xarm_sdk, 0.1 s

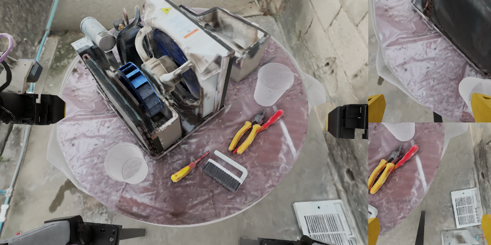R 276 -352 306, 47 -1 -88, 2 -100 2, 93. L 274 347 304, 46 -1 -89, -1 -100 0, 74. Camera 49 -21 736, 43 8 -90, 8 -100 -5
right.set_servo_cartesian([276.4, -351.9, 305.8, 178.8, -27.8, 1.6])
right.set_gripper_position(850)
left.set_servo_cartesian([273.6, 347.2, 304.1, 180.0, -27.2, -0.7])
left.set_gripper_position(675)

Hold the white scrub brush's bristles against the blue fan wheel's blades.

left.set_servo_cartesian([307.4, 304.5, 305.4, 172.6, -27.3, 9.5])
left.set_gripper_position(300)
